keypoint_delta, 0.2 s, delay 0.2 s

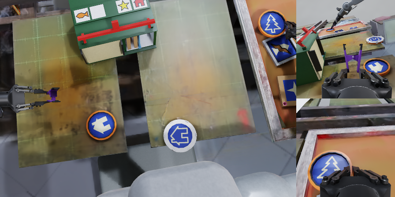R 538 1098 576, -7 66 75, 100 0 9, 9. L -338 1024 257, 91 38 14, 9 17 -98, 30. Camera 1153, 0 97 24, 100 0 0

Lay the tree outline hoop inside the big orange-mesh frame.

R522514553519510493502510489 L500500500498495529503505471
